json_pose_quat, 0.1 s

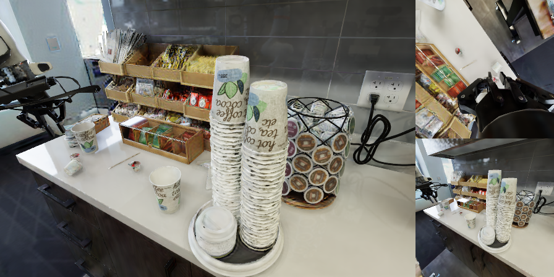R 435 252 182, 19 -11 -98, -80 56 -22, 30. Camera 187 -541 495, 70 53 -48, 58 -81 -4
{"arm": {"position": [0.435, 0.252, 0.182], "rotation": [0.059, -0.459, 0.881, -0.092], "gripper": 0.030}}

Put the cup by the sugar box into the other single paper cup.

{"arm": {"position": [0.478, 0.330, 0.169], "rotation": [0.062, -0.554, 0.825, -0.091]}}
